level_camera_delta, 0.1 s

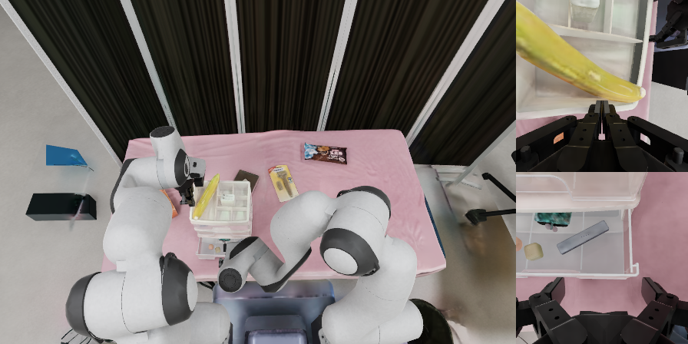R -99 1199 354, 0 90 44, 100 1 -2, 85. L -264 999 505, 7 98 -19, 2 -19 -98, 2. Camera 1244, -2 85 53, 100 2 0

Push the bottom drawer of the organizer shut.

R504501541515501499500 L500506496498500499499
